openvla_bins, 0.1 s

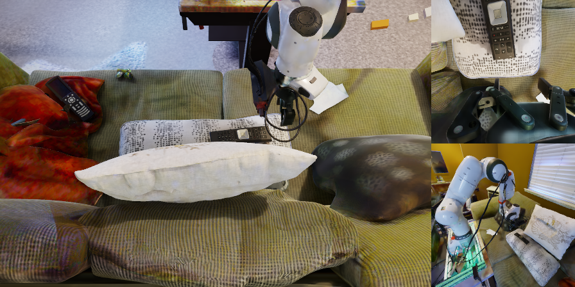R 201 -91 902, 5 47 88, -3 -88 47, 73. Camera 982, 0 -45 -89

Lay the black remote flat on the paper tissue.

113 130 125 125 124 125 213
